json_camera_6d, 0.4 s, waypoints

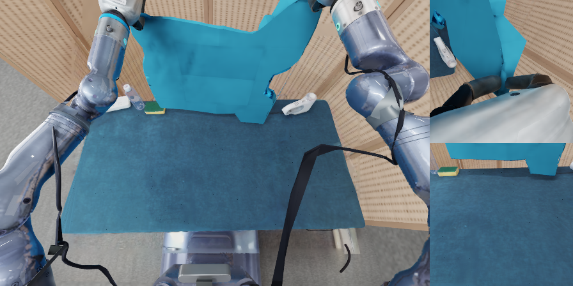R 231 -352 405, 12 -30 94, -25 -93 -27, 4, tips 15 98 112, 1 107 146, -5 80 82, -21 79 76, -36 78 70. L -204 -357 478, 4 -25 97, 11 -96 -25, 8, tips -12 98 116, 6 108 146, 12 75 84, 26 81 77, 40 82 66. Camera 859, 1 -37 -93
{"right": {"position": [0.231, -0.352, 0.405], "rotation": [-0.961, 0.200, 0.190, -0.247, -0.931, -0.267], "gripper": 0.004, "thumb": [0.015, 0.098, 0.112], "index": [0.001, 0.107, 0.146], "middle": [-0.005, 0.080, 0.082], "ring": [-0.021, 0.079, 0.076], "little": [-0.036, 0.078, 0.070]}, "left": {"position": [-0.204, -0.357, 0.478], "rotation": [-0.993, -0.117, 0.006, 0.112, -0.962, -0.250], "gripper": 0.008, "thumb": [-0.012, 0.098, 0.116], "index": [0.006, 0.108, 0.146], "middle": [0.012, 0.075, 0.084], "ring": [0.026, 0.081, 0.077], "little": [0.040, 0.082, 0.066]}}

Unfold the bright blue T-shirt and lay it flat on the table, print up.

{"right": {"position": [0.230, -0.351, 0.405], "rotation": [-0.961, 0.201, 0.191, -0.248, -0.932, -0.265], "gripper": 0.000, "thumb": [0.015, 0.098, 0.114], "index": [0.001, 0.107, 0.146], "middle": [-0.005, 0.080, 0.082], "ring": [-0.021, 0.079, 0.076], "little": [-0.036, 0.078, 0.070]}, "left": {"position": [-0.205, -0.357, 0.478], "rotation": [-0.993, -0.118, 0.005, 0.113, -0.962, -0.248], "gripper": 0.000, "thumb": [-0.012, 0.098, 0.116], "index": [0.006, 0.108, 0.146], "middle": [0.012, 0.075, 0.084], "ring": [0.026, 0.081, 0.077], "little": [0.040, 0.082, 0.066]}}
